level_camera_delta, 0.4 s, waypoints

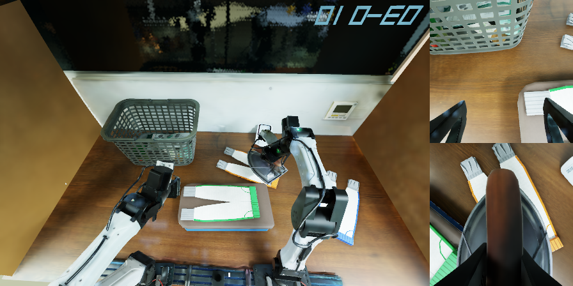R 214 661 483, -31 89 34, 81 6 59, 29. L -195 649 357, -2 68 74, 100 8 -5, 74. Camera 862, -1 76 65, 100 2 0

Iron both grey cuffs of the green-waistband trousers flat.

R553489519504523496471 L537504493501494499499
